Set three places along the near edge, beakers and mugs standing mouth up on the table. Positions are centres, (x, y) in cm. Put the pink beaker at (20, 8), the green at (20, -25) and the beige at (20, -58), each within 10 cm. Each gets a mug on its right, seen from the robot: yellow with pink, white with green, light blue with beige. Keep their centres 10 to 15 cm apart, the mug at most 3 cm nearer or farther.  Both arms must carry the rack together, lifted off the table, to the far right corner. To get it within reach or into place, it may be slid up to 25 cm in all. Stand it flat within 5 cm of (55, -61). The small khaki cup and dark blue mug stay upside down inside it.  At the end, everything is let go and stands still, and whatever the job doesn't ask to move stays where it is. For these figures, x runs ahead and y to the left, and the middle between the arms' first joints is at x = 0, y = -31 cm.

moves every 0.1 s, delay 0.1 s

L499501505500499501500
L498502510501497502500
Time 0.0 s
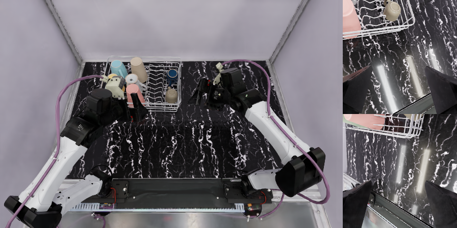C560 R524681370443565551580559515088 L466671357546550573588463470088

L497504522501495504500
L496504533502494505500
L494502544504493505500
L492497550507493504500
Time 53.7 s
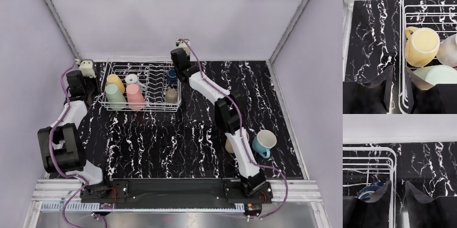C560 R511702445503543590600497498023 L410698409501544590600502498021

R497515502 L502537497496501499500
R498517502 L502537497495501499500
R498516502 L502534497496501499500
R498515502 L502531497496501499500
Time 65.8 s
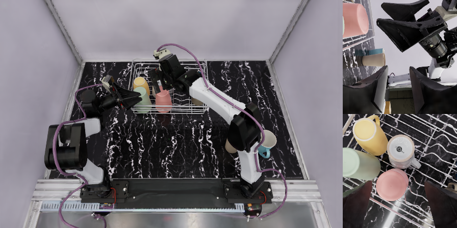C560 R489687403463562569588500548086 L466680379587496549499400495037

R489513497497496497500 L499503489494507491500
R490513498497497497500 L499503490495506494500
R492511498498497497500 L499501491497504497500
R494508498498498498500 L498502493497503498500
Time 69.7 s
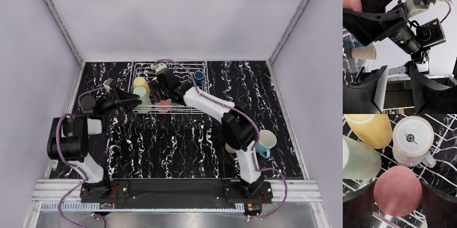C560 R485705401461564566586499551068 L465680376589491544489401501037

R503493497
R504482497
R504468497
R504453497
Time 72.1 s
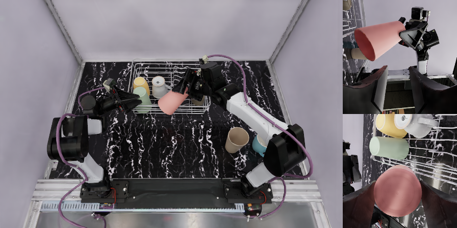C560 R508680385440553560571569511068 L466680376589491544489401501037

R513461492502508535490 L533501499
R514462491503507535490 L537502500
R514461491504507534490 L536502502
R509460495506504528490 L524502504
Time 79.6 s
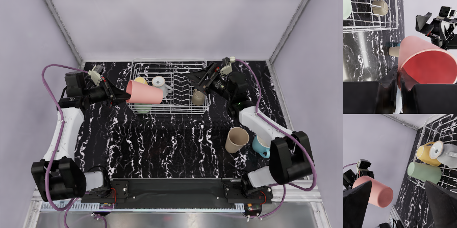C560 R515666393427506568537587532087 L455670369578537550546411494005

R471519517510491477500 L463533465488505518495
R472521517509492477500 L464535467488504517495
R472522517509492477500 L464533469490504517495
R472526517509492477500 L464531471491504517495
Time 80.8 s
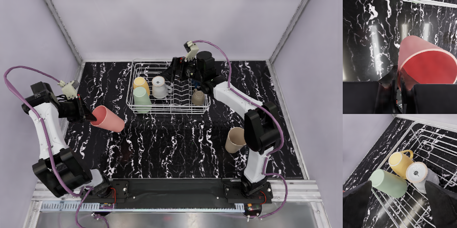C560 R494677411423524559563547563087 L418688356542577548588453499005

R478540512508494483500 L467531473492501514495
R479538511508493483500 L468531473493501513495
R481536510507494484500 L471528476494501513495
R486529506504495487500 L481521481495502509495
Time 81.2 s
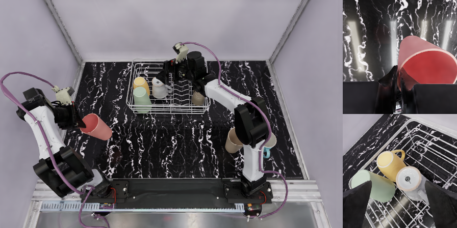C560 R487686416424529558565530570087 L405695350526586545596471501005

R487526504504496488500 L486520484496502509495
R488525503503496489500 L490520485496501508495
R488523502503496490500 L493520485496500506495
R488525501502495490500 L495519487496500506495
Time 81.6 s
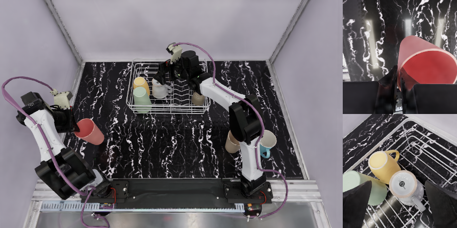C560 R485688419425531558566522572087 L400698348516588544598482499005

R490526500501495490500 L496519489497500505495
R490524500501496490500 L499520489496500505495
R492522498500496492500 L502517490496500502495
R491522497501496491500 L504516492496500500495
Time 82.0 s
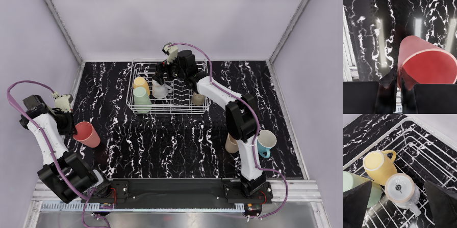C560 R483690421426534558565515574087 L396701347508590544600491500005

R491522497502495490500 L506517493497500497495
R491522498502496490500 L508519492496500496495
R490523498502495489500 L509518491496500495495
R491524497503495487500 L509515492497500495495
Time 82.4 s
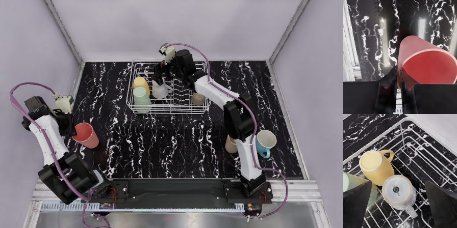C560 R482691422427535558564508576087 L395703347505590544600494500005

R493523497502495489500 L509513492497500495495
R495522495500496492500 L510512491497500495495
R496520494498497494500 L511511491496501495495
R496519494497498496500 L511511491496501495495
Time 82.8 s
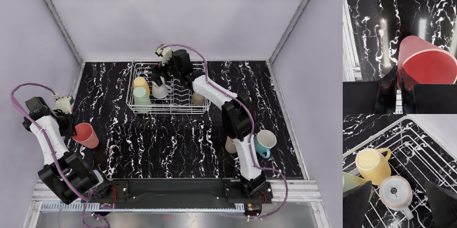C560 R481692422428538558563500578087 L395704347505590544600495500005

R495519495497498496500 L511511491496500495495
R495517495497498497500 L510510491497500495495
R495516495497498497500 L508506494498500496495
R496512495498498498500 L506502496499500497495
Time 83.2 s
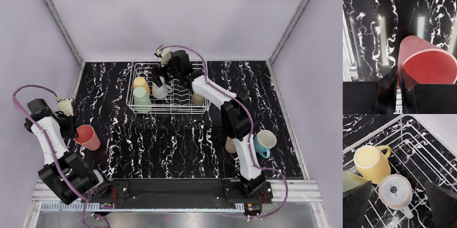C560 R480695422428540557562500578087 L396706345506591542600493500005

R498505497 L505500498
L504500499
L503500500
L503500500
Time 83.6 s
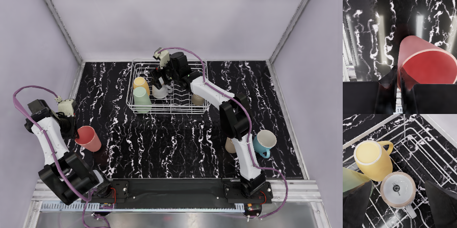C560 R480697421428542556561500579087 L397707345508591541600492500005

hold
hold
hold
hold
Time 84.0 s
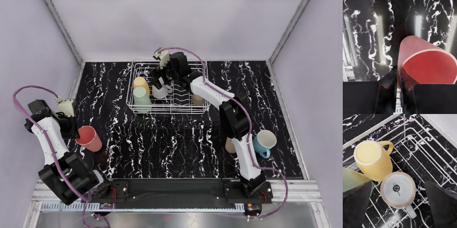C560 R480697421428542556561500579087 L398707345509591541600490500005

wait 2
R500507500 L499506500
R500515501 L499512501
R501529501 L499511501500500500519
R500540500 L497506504501500501519
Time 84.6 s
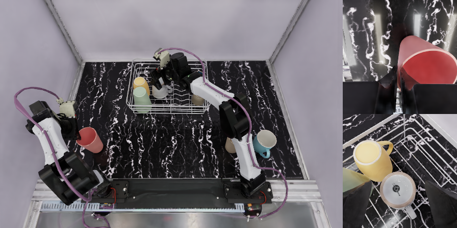C560 R480699421428542556561500579087 L399710343511591539599488500006

R500544501 L495500506502500502517
R499543502 L495500506
R499532503 L495488505
R498520503 L495477504
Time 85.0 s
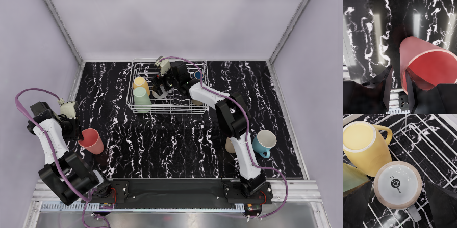C560 R480711421429543555561500579087 L399710344510591540599489500022

R498509503502500501460 L495462504
R499505502501500501460 L496451503
R500506500500500501460 L499454500
R500507500500500500460 L502466496
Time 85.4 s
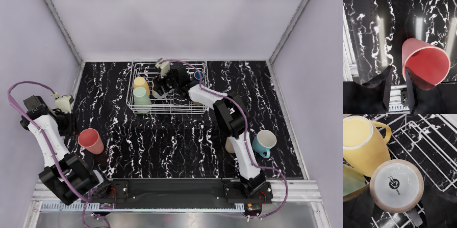C560 R480713421428542556561500579068 L397696346507589545600493500022

R500507500500500500460 L503479494496500497500
R501496500500500500460 L508488496495500492515
R501486500 L511491499496500489515
R501471499 L518492505498500486511
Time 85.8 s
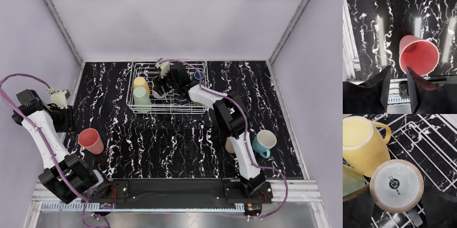C560 R480713421428542556561500579068 L398691345510590543599490499032

R501456499 L524492507499500484500
R501445499 L526492509499500484500
R501431499500501503490 L531491511499499483500
R501417500501502505490 L535491513499499482500
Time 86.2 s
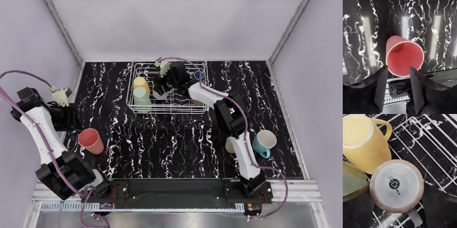C560 R480712420430547554561502579068 L404690347522588542597477499037

R500421501504502507490 L526492510499498486500
R500428502505502508490 L516493507499498490500
R501435500505502508490 L509494506499498493500
R505435496500506512490 L519493510499498489500
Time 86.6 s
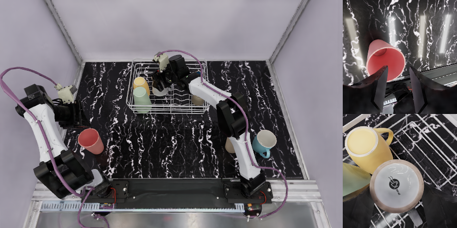C560 R480705420431549552562503579068 L412689349532585541594465498037

R508428493497510516490 L530491514499499484500
R507427495499509516490 L526491512499499486500
R511426489497511518490 L530491514499499484500
R516433485495513520490 L532490515499498482500
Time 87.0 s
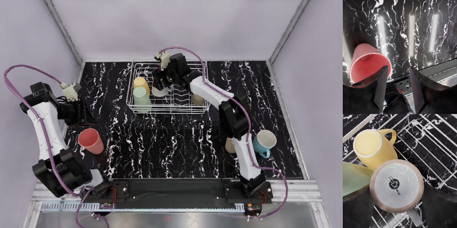C560 R481701418431549553565513575068 L419688351541581541590455498037

R521441481491515522490 L540489518500498479500
R523441483491517524490 L543490521500498477500
R521436486493518526490 L544491521499498476500
R520433487494518527490 L544492521499498476500
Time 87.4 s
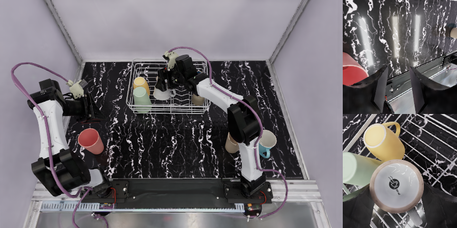C560 R487698410432551553572531562068 L430685355555573541581441498037

R519431487496518528490 L544491522499498476500
R518432487496518529490 L544491523499498476500
R519434487497518529490 L543489524500497476500
R519436487497518530490 L543487524501497476500
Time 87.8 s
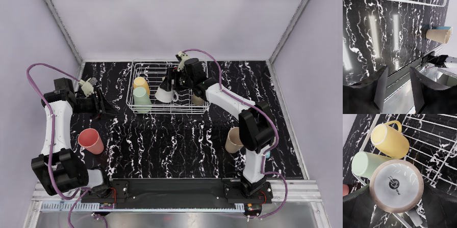C560 R493692403433547558574550545068 L444684359569561539566425500037

R520437487498518530490 L542484524502497476500
R520437487498518531490 L542481525503498477500
R520437487499518531490 L542478526504498477500
R520437487500518532490 L542478526504498477500
